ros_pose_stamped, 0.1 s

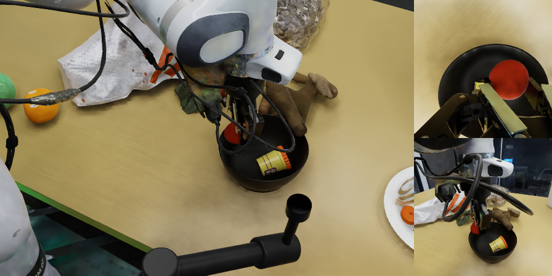R 396 -213 114, 1 -1 -100, 66 75 0, 40. Camera -214 -512 863, 56 34 -75, 52 -86 0
pose: {position: {x: 0.3963, y: -0.2131, z: 0.1143}, orientation: {x: 0.353, y: 0.936, z: -0.004, w: 0.009}}
gripper: {position: 0.0402}

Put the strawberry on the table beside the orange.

pose: {position: {x: 0.3959, y: -0.2100, z: 0.1196}, orientation: {x: 0.365, y: 0.931, z: -0.006, w: 0.001}}
gripper: {position: 0.0000}
